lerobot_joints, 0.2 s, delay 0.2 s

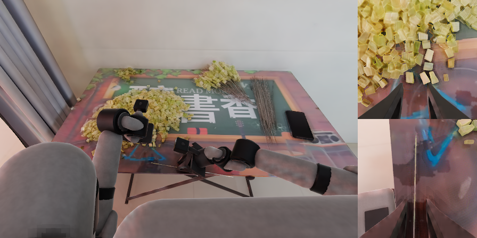R joints -14 45 -57 -119 8 31 -25, 376 46 13, 14 70 -70, 98 -18 1, 22. L joints 13 17 0 -138 33 89 19, 470 180 70, 50 -7 -86, -15 -99 -1, 28. Torso joints 595. Base. Camera 61 60 586, 69 -2 -72, -2 -100 0
{"right_j1.pos": -14.5, "right_j2.pos": 44.7, "right_j3.pos": -56.7, "right_j4.pos": -119.5, "right_j5.pos": 7.5, "right_j6.pos": 31.0, "right_j7.pos": -25.4, "right_grip.pos": 24, "left_j1.pos": 12.5, "left_j2.pos": 17.1, "left_j3.pos": -0.1, "left_j4.pos": -137.6, "left_j5.pos": 33.2, "left_j6.pos": 89.2, "left_j7.pos": 19.4, "left_grip.pos": 31, "t1.pos": 595.1, "forward.pos": 0.0, "left.pos": 0.0, "turn_left.pos": 0.0}

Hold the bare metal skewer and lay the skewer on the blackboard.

{"right_j1.pos": -14.3, "right_j2.pos": 44.5, "right_j3.pos": -56.7, "right_j4.pos": -119.2, "right_j5.pos": 7.3, "right_j6.pos": 30.5, "right_j7.pos": -25.6, "right_grip.pos": 0, "left_j1.pos": 12.5, "left_j2.pos": 17.1, "left_j3.pos": -0.1, "left_j4.pos": -137.6, "left_j5.pos": 33.2, "left_j6.pos": 89.2, "left_j7.pos": 19.4, "left_grip.pos": 32, "t1.pos": 595.1, "forward.pos": 0.0, "left.pos": 0.2, "turn_left.pos": 0.0}
